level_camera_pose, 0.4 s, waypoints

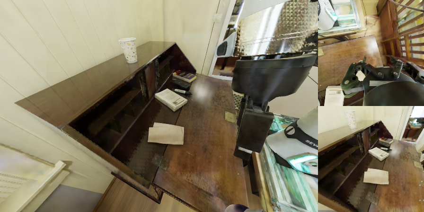R 169 212 101, 6 94 -32, -61 -22 -76, 88. Camera 454, -3 69 72, 100 5 0
R542553275506594468439478424088

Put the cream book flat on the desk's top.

R539556286499593462423475441088
